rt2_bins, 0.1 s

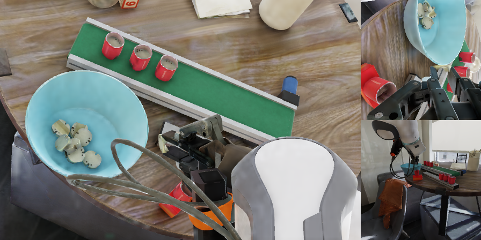R 545 -223 109, 62 39 -68, 66 19 72, 22. Camera 298 0 711, 40 -34 -85, -14 -94 31

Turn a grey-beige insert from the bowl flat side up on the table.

0 126 123 128 138 130 119 255
